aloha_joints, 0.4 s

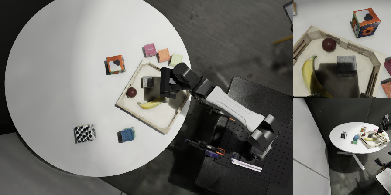R joints -20 123 98 -25 -25 -27, 519 -130 118, 69 20 -69, 28 -96 0, 74. Camera 551 -2 1073, 3 -4 -100, -93 -36 -1
[-0.347, 2.143, 1.711, -0.441, -0.438, -0.465, 1.00]

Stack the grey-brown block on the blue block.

[-0.366, 2.276, 1.804, -0.400, -0.472, -0.493, 1.00]
